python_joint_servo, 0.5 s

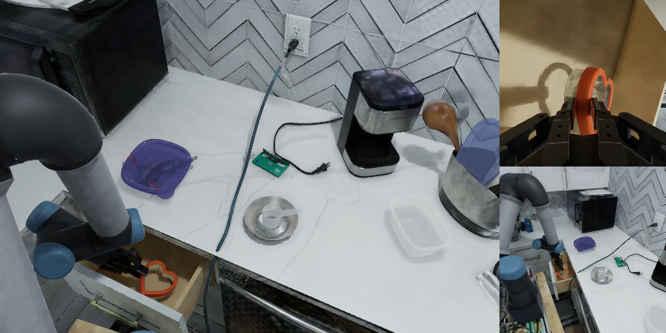R joints -133 -51 131 -151 -123 33, 244 265 -115, 21 -57 -79, 27 -74 61, 20. Camera -82 -212 838, 61 29 -74, 42 -91 0
arm.servo_j([-2.314, -0.884, 2.284, -2.630, -2.141, 0.580])
arm.gripper.move(0.020)

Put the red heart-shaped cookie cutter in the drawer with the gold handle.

arm.servo_j([-2.314, -0.848, 2.277, -2.656, -2.144, 0.582])
arm.gripper.move(0.040)
